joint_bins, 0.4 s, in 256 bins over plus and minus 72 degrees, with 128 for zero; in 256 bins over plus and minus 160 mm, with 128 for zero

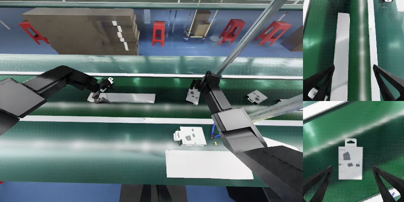R joints -24 22 17 -78 -22 -35 77, 612 -332 85, 33 -15 -93, -41 -91 1, 99. L joints 47 -52 -59 72 32 -71 -17, 522 277 138, 0 -58 -82, -100 -1 0, 98. Torso joints 39. Base. Camera 219 23 590, 51 0 -86, 0 -100 0

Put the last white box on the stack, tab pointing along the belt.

128 124 128 141 125 131 115 255 128 128 128 128 128 128 128 255 128 128 128 128
